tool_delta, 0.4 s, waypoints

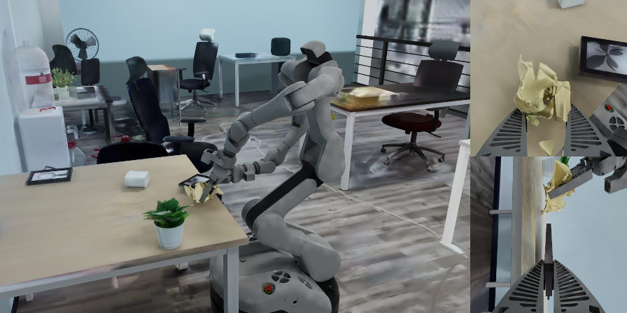R -115 819 1918, -85 0 -52, -1 -100 2, 15. L -127 803 1689, -41 90 15, 35 0 94, 80. Base. Camera 846, 0 34 94, 100 0 0

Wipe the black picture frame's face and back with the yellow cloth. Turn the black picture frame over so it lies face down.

R501554499499500520485 L483489515500500499497 B500500500
